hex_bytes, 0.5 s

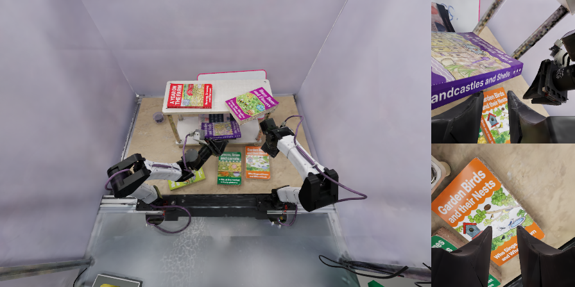R 276 828 412, 33 89 31, 73 -3 -69, 28. L 32 738 429, 61 -8 79, 58 -63 -52, 30. Camera 952, -1 87 49, 100 1 0

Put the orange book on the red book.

5966328AE7525B9BE9B0279284F7E764A68BBE0BEE
